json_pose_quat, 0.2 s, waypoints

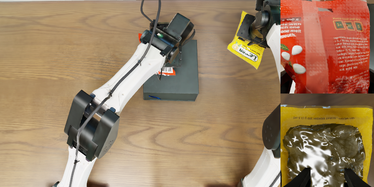R 483 -301 185, 38 -19 -91, -43 -90 1, 35. L 433 -13 137, 38 2 -92, 3 -100 -1, 81. Camera 37 30 917, 33 2 -94, 0 -100 -2
{"right": {"position": [0.483, -0.301, 0.185], "rotation": [0.050, 0.953, -0.214, 0.210], "gripper": 0.035}, "left": {"position": [0.433, -0.013, 0.137], "rotation": [0.010, -0.981, -0.015, -0.195], "gripper": 0.081}}

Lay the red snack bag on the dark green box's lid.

{"right": {"gripper": 0.032}, "left": {"position": [0.430, -0.049, 0.130], "rotation": [0.012, -0.975, -0.046, -0.217], "gripper": 0.078}}
